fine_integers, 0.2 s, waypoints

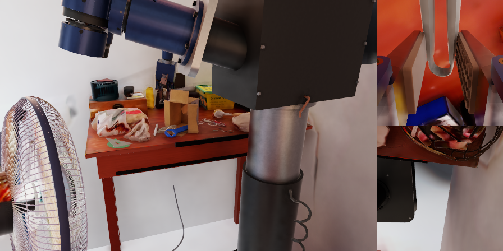R 333 -426 259, 2 1 -100, 0 -100 -1, 75. L 621 81 111, 32 0 -95, 52 84 17, 20. Camera -552 466 405, 86 -38 -33, -40 -92 0
33257,-42597,25923,-31329,-56,-280,7518,62070,8086,11110,8097,27121,1276,1953

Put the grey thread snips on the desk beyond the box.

33256,-42599,25925,-31321,-26,-292,7518,63580,6644,7432,7494,27030,-1223,344
